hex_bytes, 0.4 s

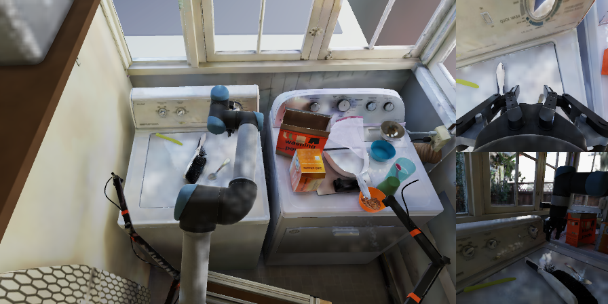R -36 1113 905, 2 100 8, 97 0 -23, 55. Camera 1242, -1 81 58, 100 1 0

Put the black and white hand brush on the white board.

74F5378CE8008008005A7
